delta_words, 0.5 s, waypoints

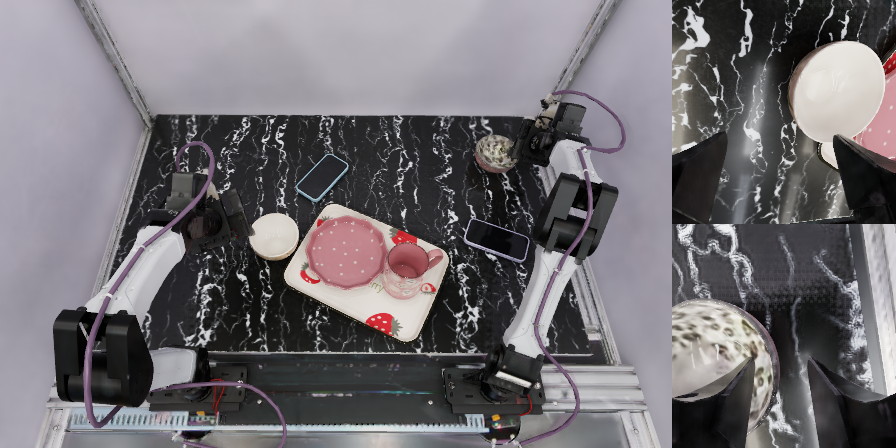R 489 909 745, -3 71 70, 96 21 -17, 44. L -231 841 460, 15 83 54, 93 -30 21, 88. Camera 959, 0 86 50, 100 0 0

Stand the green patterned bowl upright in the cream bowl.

R up 3 away 1 tipaway 0 close 44 L right 0
